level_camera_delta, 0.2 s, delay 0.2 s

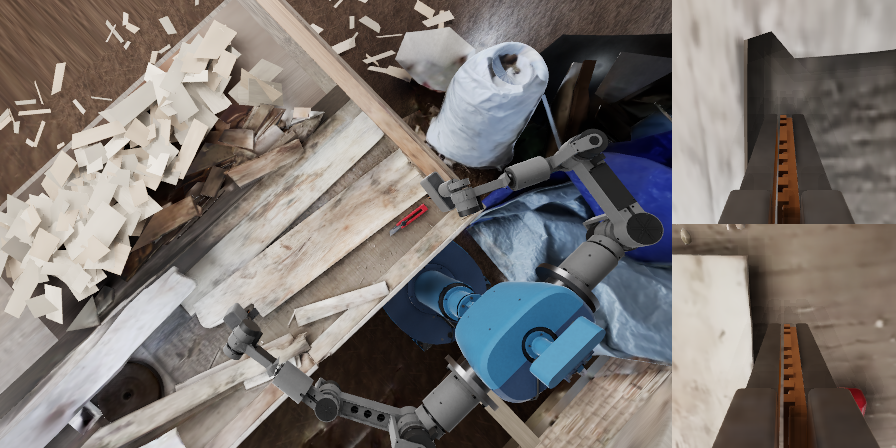R 352 1276 154, -1 100 0, 61 1 -79, 0. L -329 1277 -280, -12 98 15, 60 20 -78, 0. Camera 1306, 0 100 4, 100 0 0

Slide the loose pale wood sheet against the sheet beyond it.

R499504500500499500500 L500504501500500500500
